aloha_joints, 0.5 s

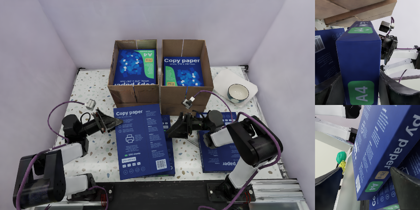R joints 20 102 27 84 -71 64, 220 -40 156, -1 100 5, 55 5 -83, 86. L joints 11 78 17 52 68 -64, 268 180 161, 54 -84 -6, -22 -21 95, 48. Camera -80 -1 851, 54 1 -84, 0 -100 -2
[0.192, 1.356, 0.289, 0.908, 1.185, -1.120, 0.55, 0.342, 1.785, 0.466, 1.473, -1.234, 1.125, 0.99]

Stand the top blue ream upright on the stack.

[0.215, 1.222, 0.300, 1.129, 1.307, -1.201, 0.14, 0.342, 1.785, 0.466, 1.473, -1.232, 1.125, 1.00]
